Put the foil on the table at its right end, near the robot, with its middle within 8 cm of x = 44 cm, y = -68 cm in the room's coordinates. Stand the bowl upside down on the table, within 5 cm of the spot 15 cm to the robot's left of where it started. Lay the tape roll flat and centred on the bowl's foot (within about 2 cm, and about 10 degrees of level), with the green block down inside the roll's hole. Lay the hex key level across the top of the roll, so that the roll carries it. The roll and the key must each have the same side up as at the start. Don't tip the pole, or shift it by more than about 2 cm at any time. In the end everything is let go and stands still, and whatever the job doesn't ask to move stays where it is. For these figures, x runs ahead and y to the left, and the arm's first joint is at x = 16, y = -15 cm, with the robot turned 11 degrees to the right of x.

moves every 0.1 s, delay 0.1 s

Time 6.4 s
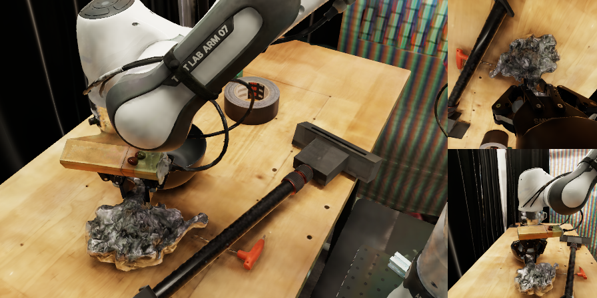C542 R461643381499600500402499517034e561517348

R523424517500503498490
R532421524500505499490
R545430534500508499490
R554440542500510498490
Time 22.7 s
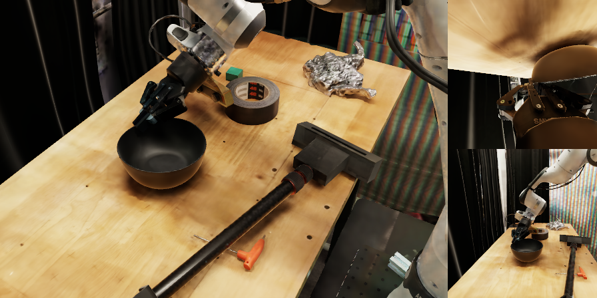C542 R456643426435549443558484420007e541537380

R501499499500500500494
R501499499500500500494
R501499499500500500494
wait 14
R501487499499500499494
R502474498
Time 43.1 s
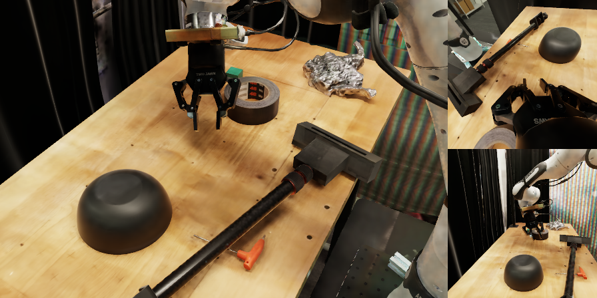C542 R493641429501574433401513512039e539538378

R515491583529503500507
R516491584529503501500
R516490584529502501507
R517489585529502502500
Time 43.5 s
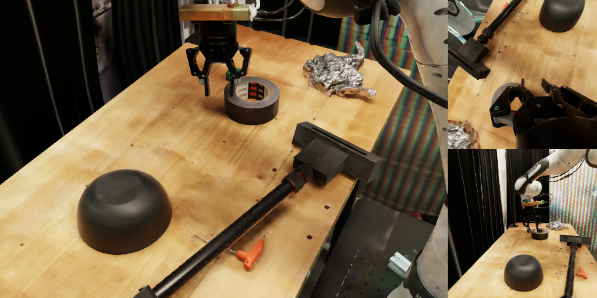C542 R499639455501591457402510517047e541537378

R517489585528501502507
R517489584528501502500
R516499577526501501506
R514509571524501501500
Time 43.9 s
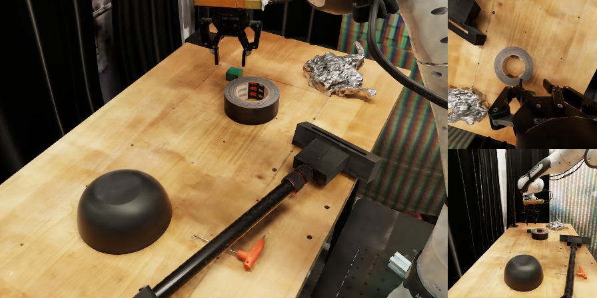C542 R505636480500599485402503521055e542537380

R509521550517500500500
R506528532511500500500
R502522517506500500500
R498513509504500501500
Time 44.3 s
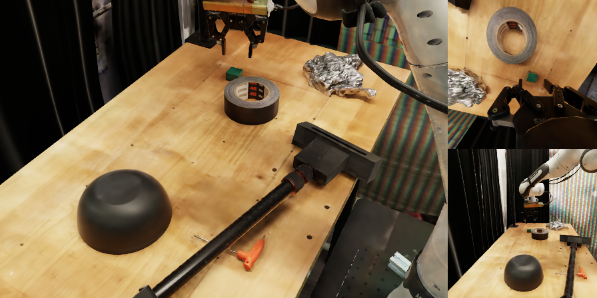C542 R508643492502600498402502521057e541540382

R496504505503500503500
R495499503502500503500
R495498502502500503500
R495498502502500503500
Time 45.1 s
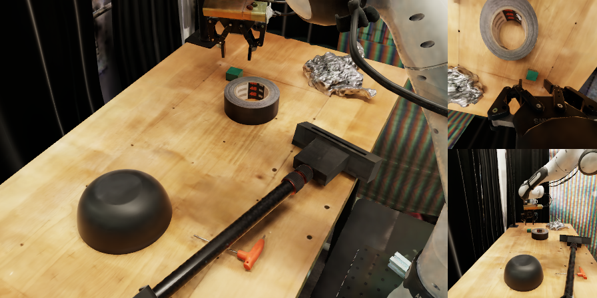C542 R507644494501600501402500521057e540541383

R500500496
R501499496
R501499497
R501499498
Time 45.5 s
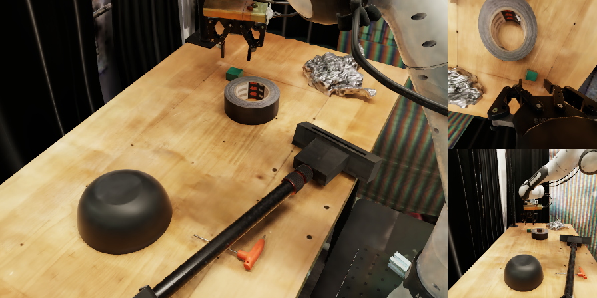C542 R507644493500600500402500522057e540541383

hold
hold
hold
hold
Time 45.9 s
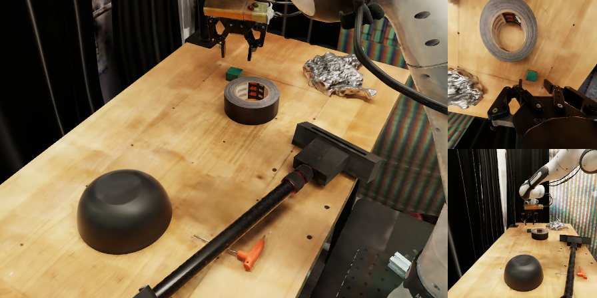C542 R508644493499600500402499522057e540540382

R499503501500506499500
R497506502500512499500
R496515502499520499500
R494524503500525499500
R496533504500520498500
R498539506500513497500
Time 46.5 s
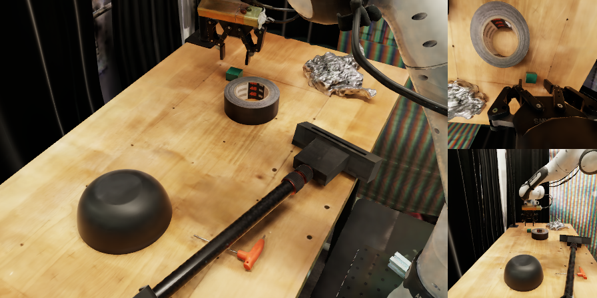C542 R506647492498600499408498539057e539542383

R499536506501507497500
R499530506501505498500
R499519506501504499500
R499510506500504499500
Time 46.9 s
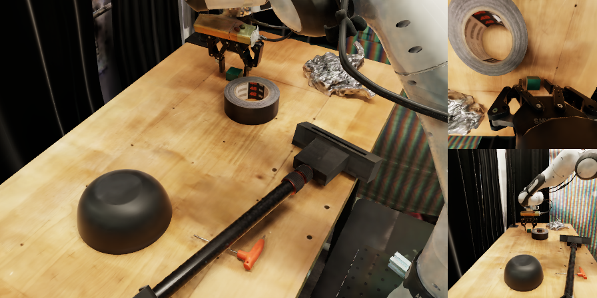C542 R506657492499600500410500543057e536545384

R500505505500503499500
R499503505500503499500
R499503505500503499460
R499503505500503499460
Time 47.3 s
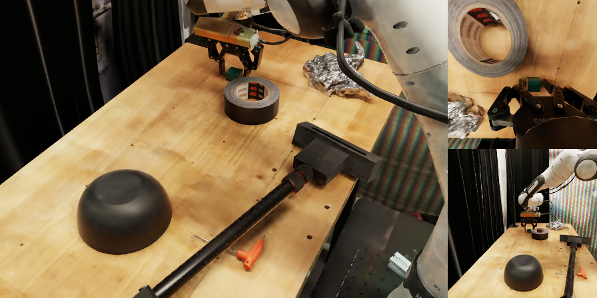C542 R506657492499600500410500543054e536546385

R499503505500502499460
R499503505500501499460
R500502505500501499463
R501502503500501500466
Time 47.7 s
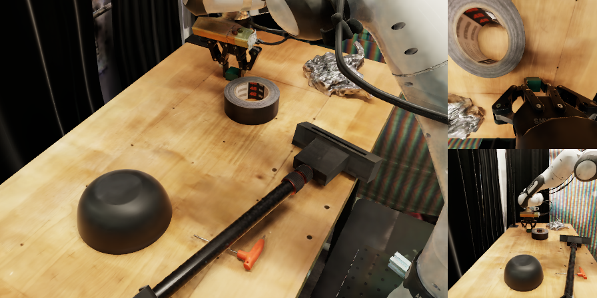C542 R506657493500600500411500545034e536547385

R501502501499500500466
R501502499499500500466
R501502498
R501502498
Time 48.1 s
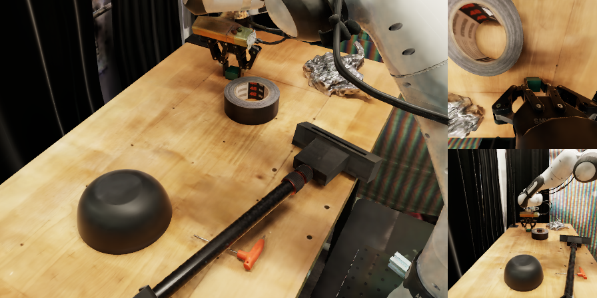C542 R506657494500600500411500545034e536547385

R501502498
R501502498
R501502498
R501502498
R501502498
R501502498
R501502498
R501502498
R501502498
R501502498
R501489497
R500477496
R496456486500495500490
R492435478501492500490
R484427459501486500490
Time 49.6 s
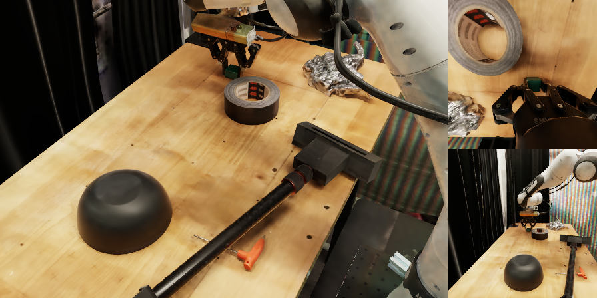C542 R505652493500600499410500543034e537544383

R479427441501481500490
R476443424500477500490
R476458414500474500490
R477473409500472500490
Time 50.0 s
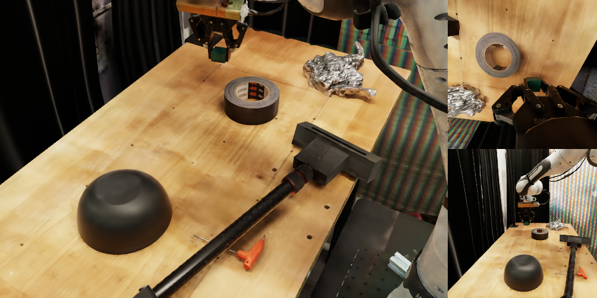C542 R494635478501600500403501526034e541534373

R478482409500471501490
R477487410501470502490
R476490412501470503490
R475490413501470504490
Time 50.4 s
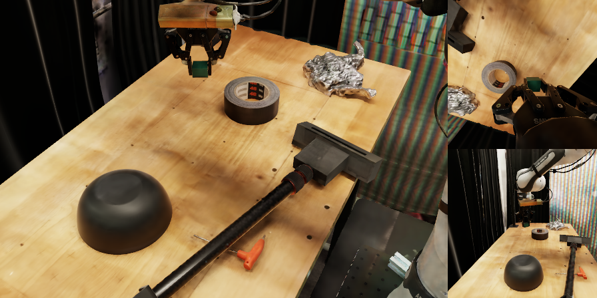C542 R484632452503600498400503499034e548525362

R475490414501470504490
R475490416502469504490
R475490417502469504490
R474490418502470504490
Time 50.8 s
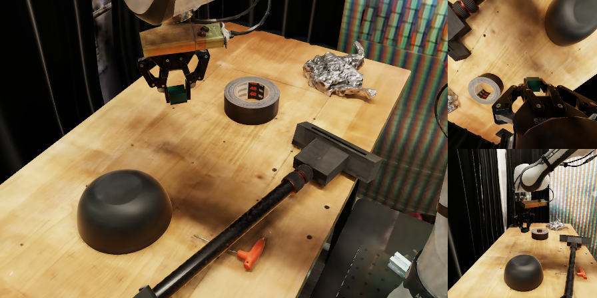C542 R474631428503600498404502470034e555520355

R474491419502470504490
R474491421502470504490
R474492423502470504490
R476496429502472504490
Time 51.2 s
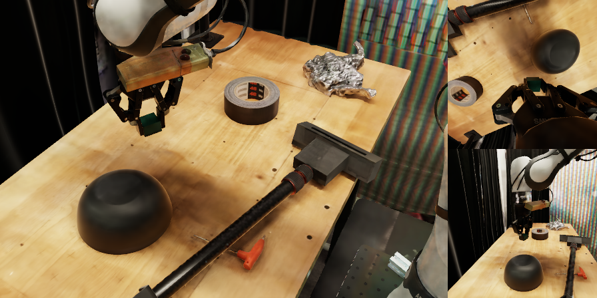C542 R463630403503600498416501445034e559518350

R478500436502474503490
R484510450502478503490
R488518462502482503490
R493523479502488503490
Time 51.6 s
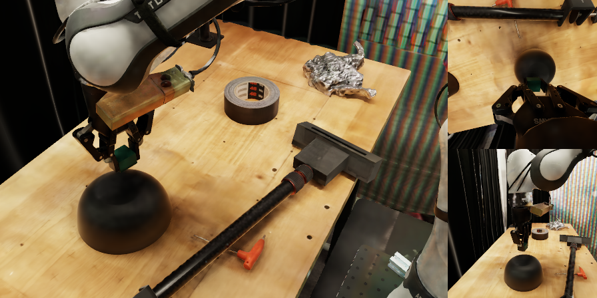C542 R456632384503600498430500429034e558518347

R496525489502491503490
R497517496502494503490
R498508497501496503490
R498500497501497504490
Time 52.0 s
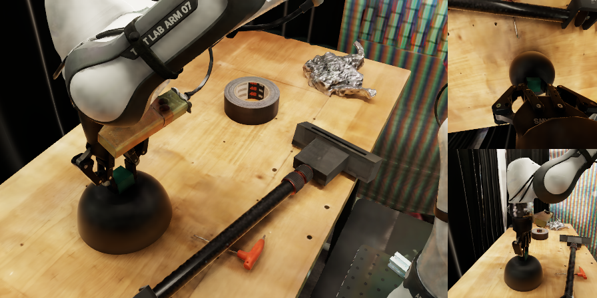C542 R456639382504600499434502425034e555519346

R498497497500497504490
R498497497500497504490
R499497497500497504490
R500497496500498503490
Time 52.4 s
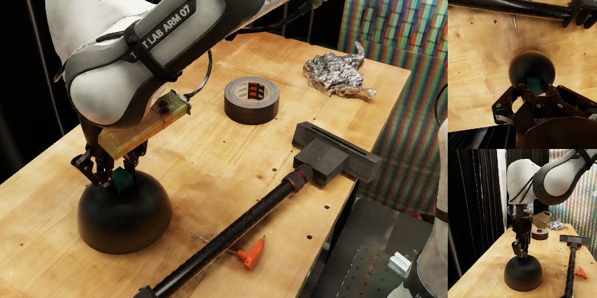C542 R455639382502600500434501424034e555519346

R502497496
R502497497
R502497499
R501498501
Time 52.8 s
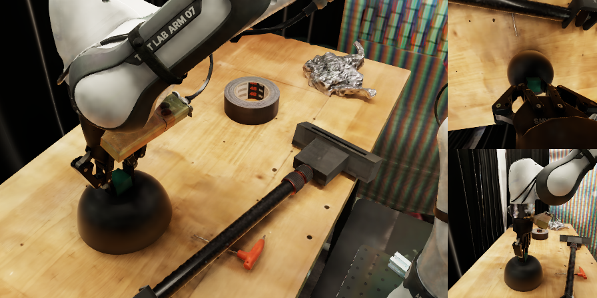C542 R455639381500600500435500424034e556518346

R501499501
hold
hold
hold
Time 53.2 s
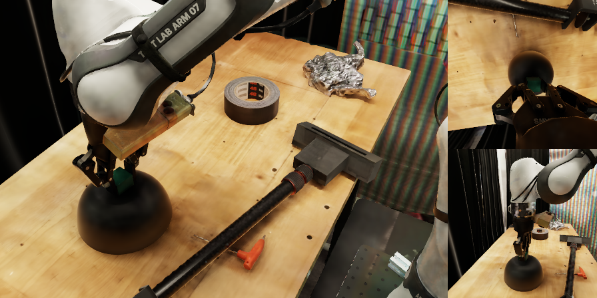C542 R456638381500600499435500424034e557518346

hold
R499500501500500500523
R499500501500500500523
R499500501500500500523
R499500501501500500516
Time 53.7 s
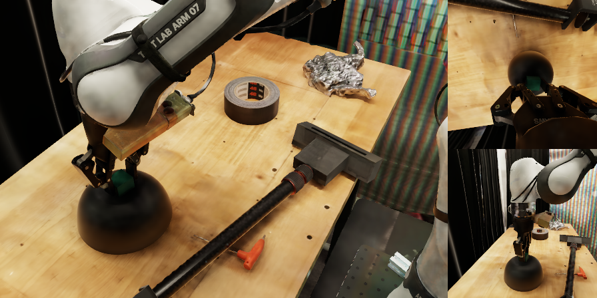C542 R456638381500600499435500424048e557518346

R499500501501500500508
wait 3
R500488500
R500476501
R504456506
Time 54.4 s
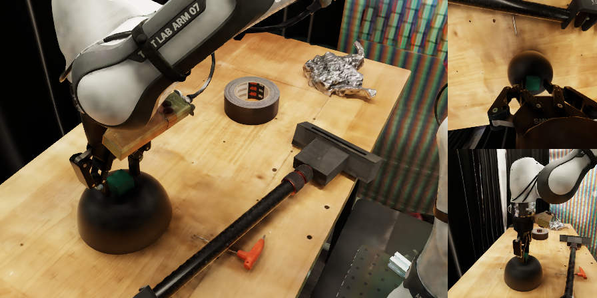C542 R455637381499600500436499423057e558518346

R510441512
R526452532500502498500
R540470550500504498500
R551491563500504497500
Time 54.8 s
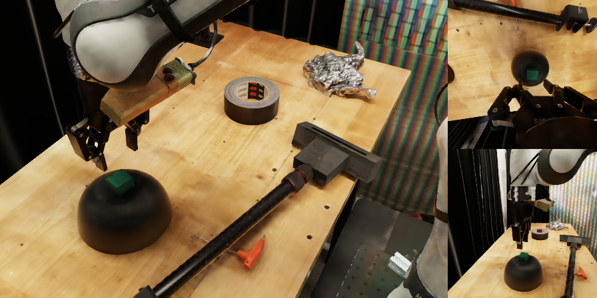C542 R458623388497600500435498424057e564516347

R556504567500503497500
R556510566500502497500
R554510564
R552509563500501499500
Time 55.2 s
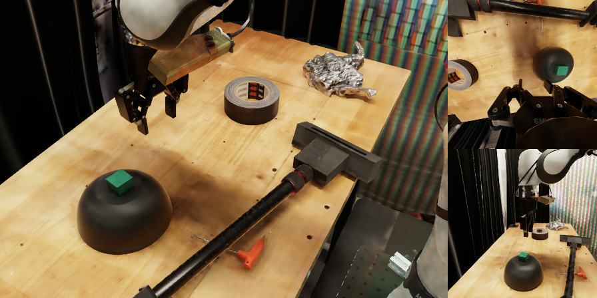C542 R474625409500600499432499427057e569515351

R550509564501502500500
R549509564501502500495
R548510565501502500495
R546511566
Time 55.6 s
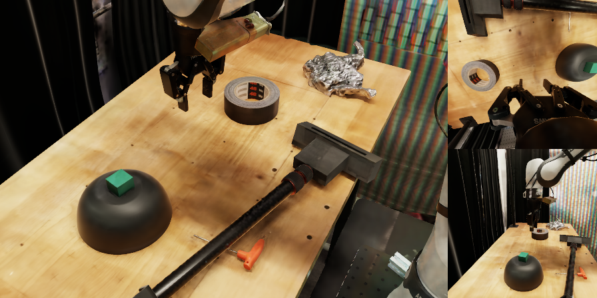C542 R490628429500600500430499429051e571515354

R544512566500502499500
R538514562
R531516558500502499500
R519520544
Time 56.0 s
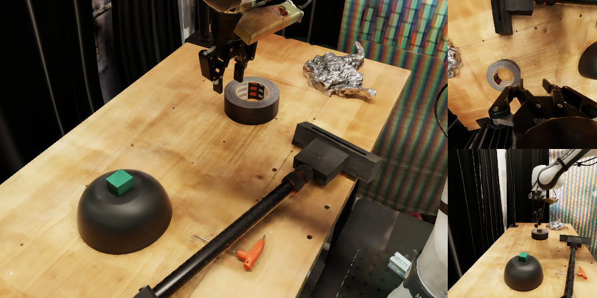C542 R505631446499600499428499431052e569517357

R510524531
R502519519
R498512512
R497505509
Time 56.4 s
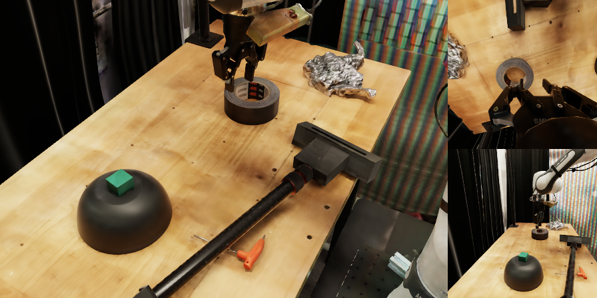C542 R508637452500600500428500431052e564518360

R497501507
R498499506
R499500503
hold
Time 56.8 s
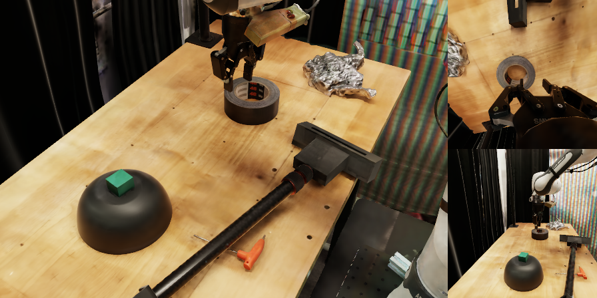C542 R507637454500600500428500431052e562519361

hold
R500501498
hold
hold
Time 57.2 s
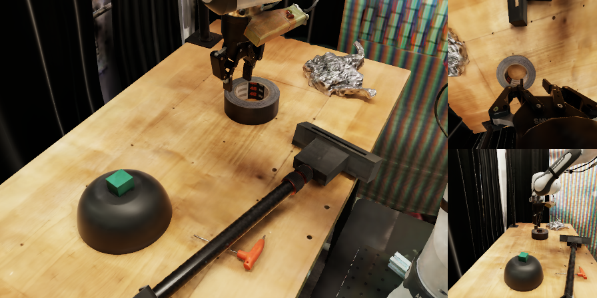C542 R507637454500600500428500431052e562519361

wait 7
R499510497
R498520496
R498532496
R499541499
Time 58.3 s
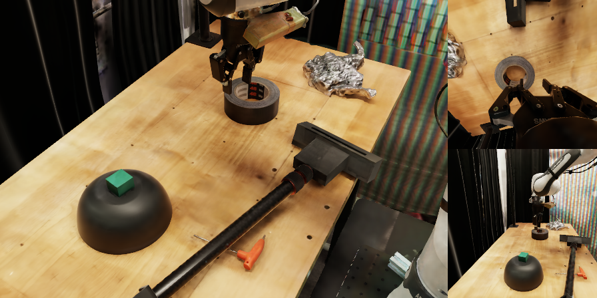C542 R506640453500600498428499431052e560520362

R500540502
R501535504
R501523504
R500512504503500501500
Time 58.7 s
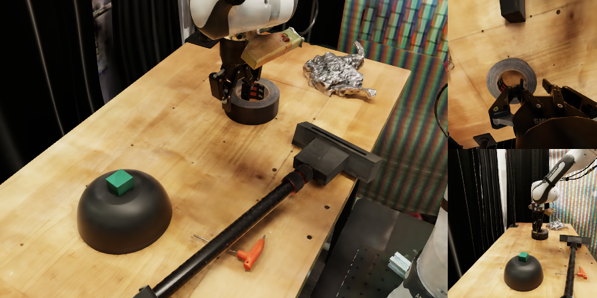C542 R507651452501600497428499431052e555522364

R500505503503500501500
R500501503503500502500
R500501503503500502460
R500501502503500502460
